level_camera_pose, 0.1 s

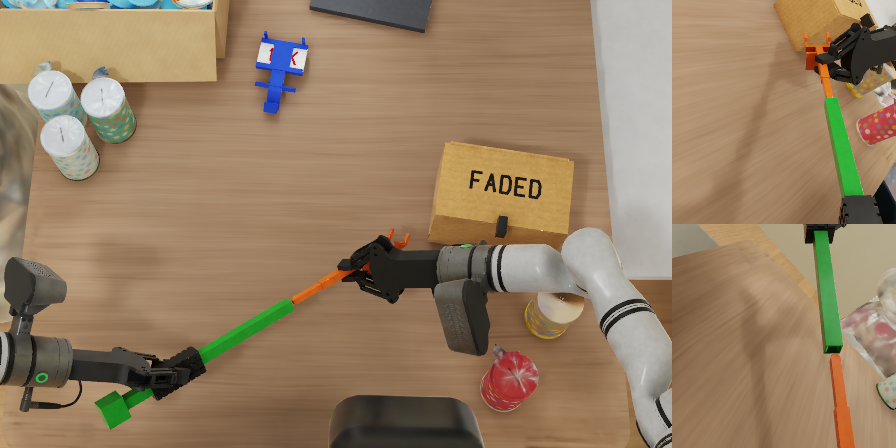R 17 1228 373, -86 49 14, -28 -68 68, 10. L -196 1165 227, 81 59 5, 54 -70 -48, 23. Camera 1324, 0 94 34, 100 0 0
R504807343414549514472432568010 L451791307581559505554430452023

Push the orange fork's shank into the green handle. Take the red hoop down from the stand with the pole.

R503807342414549513472432568000 L451791307581559505553430452000
